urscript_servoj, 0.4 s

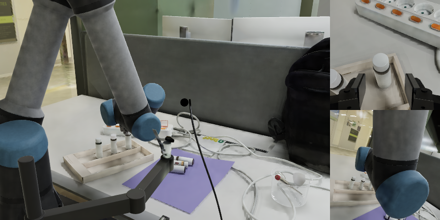R joints -206 -67 137 -167 -44 -75, 513 99 98, 39 62 -69, 81 -58 -7, 42. Camera -352 -606 566, 79 51 -33, 54 -84 0
servoj([-3.5911, -1.1613, 2.3916, -2.9160, -0.7666, -1.3151])
rq_move(128)

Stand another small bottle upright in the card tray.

servoj([-3.5903, -1.1687, 2.3850, -2.8955, -0.7850, -1.3099])
